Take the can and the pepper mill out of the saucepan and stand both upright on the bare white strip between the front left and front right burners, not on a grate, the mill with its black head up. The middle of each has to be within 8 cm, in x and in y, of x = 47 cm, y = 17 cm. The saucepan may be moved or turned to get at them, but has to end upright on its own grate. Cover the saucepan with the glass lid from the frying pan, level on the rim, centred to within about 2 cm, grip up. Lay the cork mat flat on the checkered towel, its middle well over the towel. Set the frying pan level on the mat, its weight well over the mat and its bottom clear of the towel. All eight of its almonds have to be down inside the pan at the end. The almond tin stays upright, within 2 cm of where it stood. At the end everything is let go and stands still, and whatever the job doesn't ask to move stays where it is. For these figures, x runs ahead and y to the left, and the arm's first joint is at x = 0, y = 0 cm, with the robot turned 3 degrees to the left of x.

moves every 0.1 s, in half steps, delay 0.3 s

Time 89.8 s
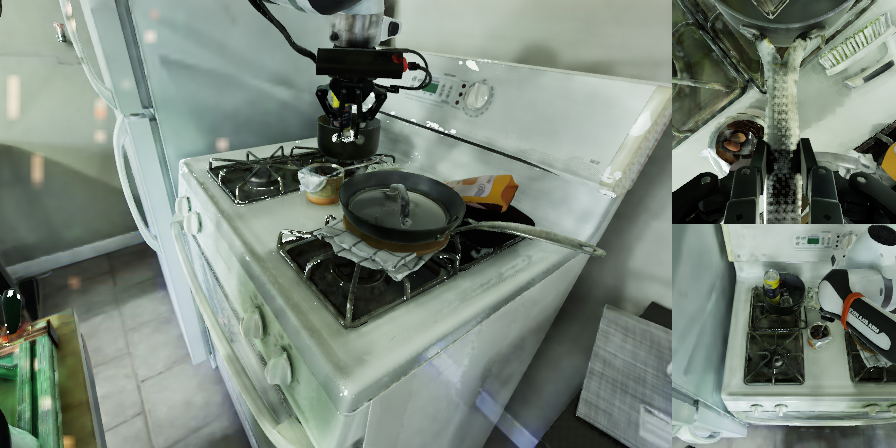C532 R509554419501598522600500496029e430466316

R499498511
R500498508
R500498506
R500498506
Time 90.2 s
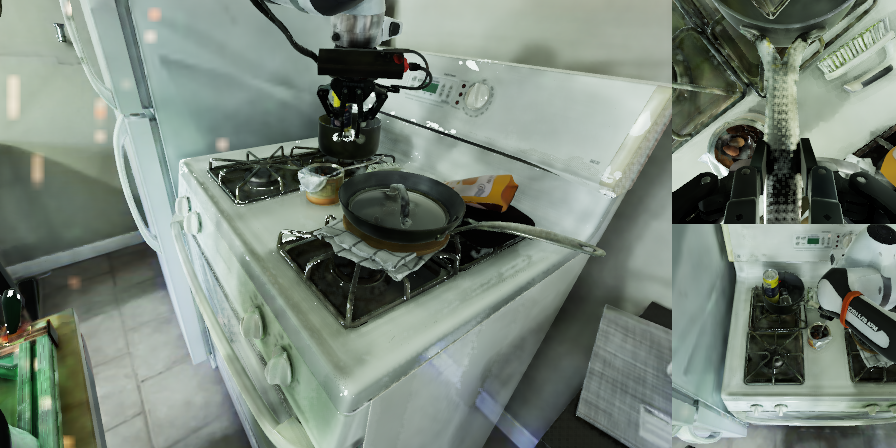C532 R509554420501597523600500496029e430467317

R499498504
R499498504
R499498504
R499500504
R499498504
R499500504
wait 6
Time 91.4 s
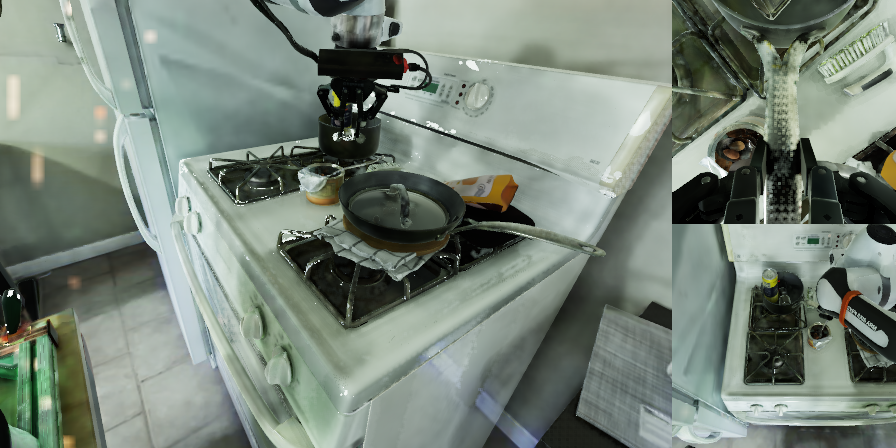C532 R509553421501597524600501495029e431467317

R499500498500500500528
R499500498500500500528
R499500498500500500528
R502498491498500499518
R502492487498500499508
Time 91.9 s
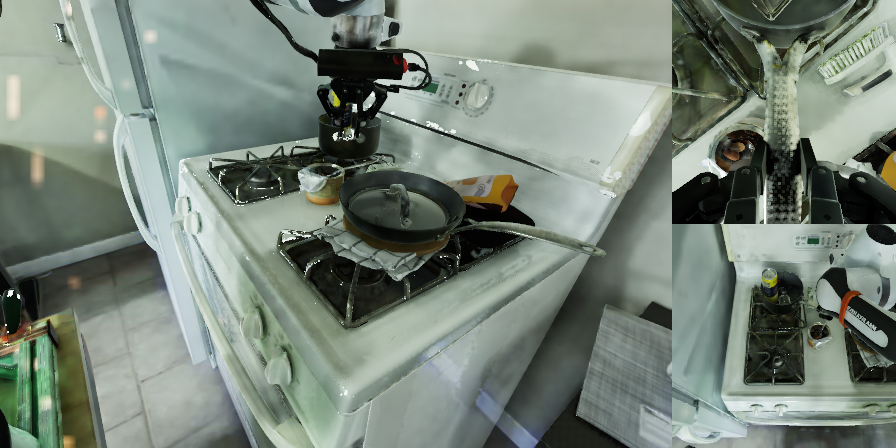C532 R509554421501597524600500495029e431467317

R502488487
R502488487
R502490487
R502490487
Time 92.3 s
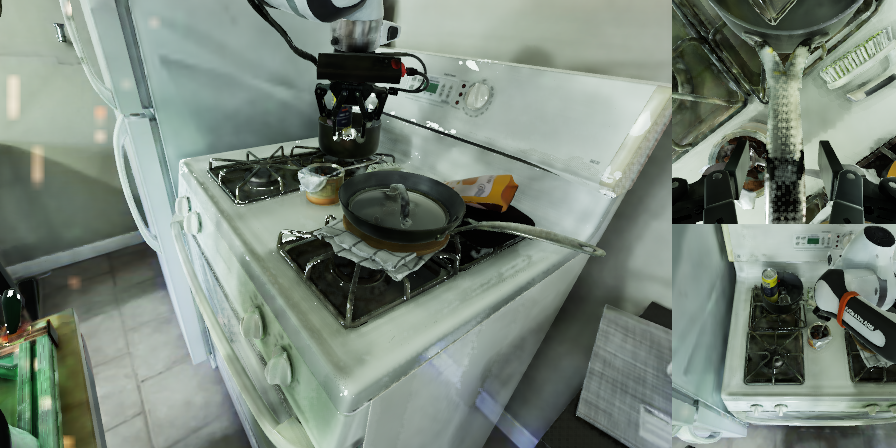C532 R509555423500597525600501495057e431468318

R499494488
R497498490
R495502491
R495492491
R495480491
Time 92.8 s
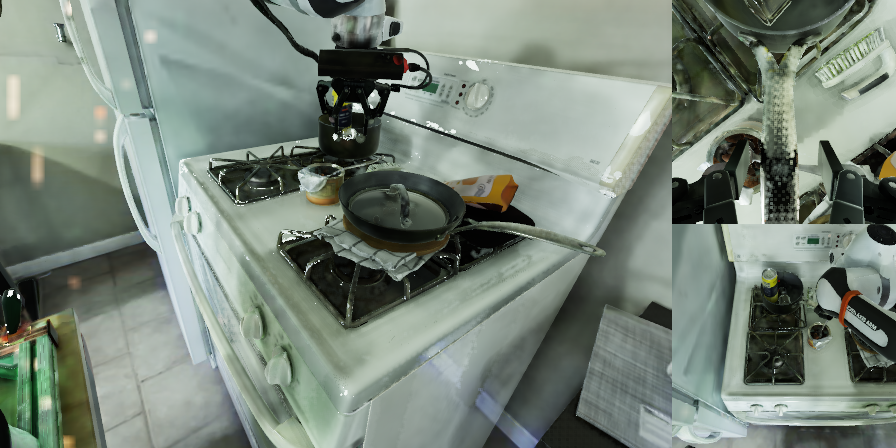C532 R510553422501597525600500495057e431467318

R491448492500504500500
R490420495502508499500
R483388507505518496480
R476370519509528495480
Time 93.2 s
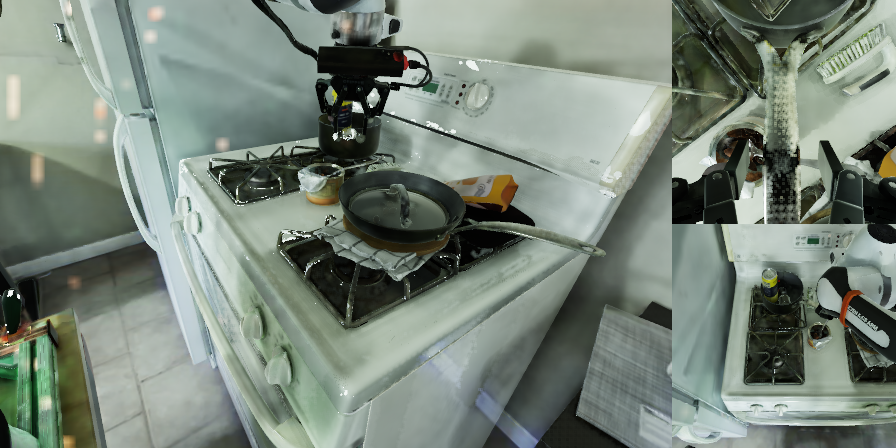C532 R509552421501597524600500495057e430466317

R463370536511536495484
R452378549511540495495
R445414562511538495500
R441446569509536495500
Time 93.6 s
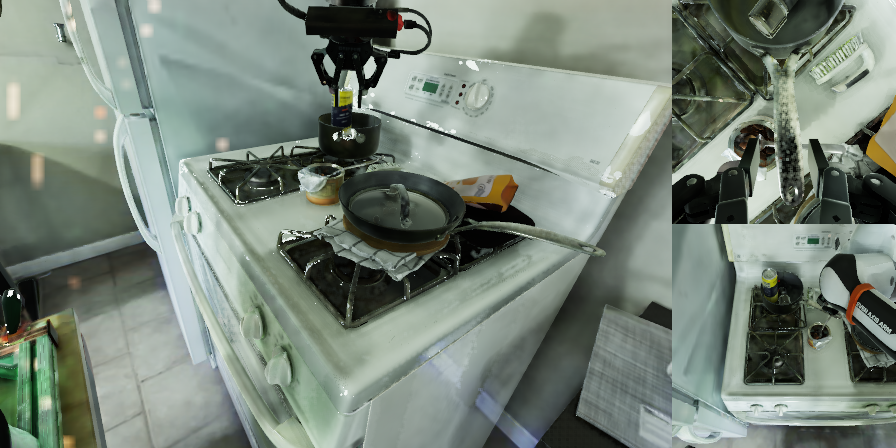C532 R507536421505596526599499486039e425463314

R445474570510532497500
R449500575512530497500
R450516579513532494500
R457526573511528495500
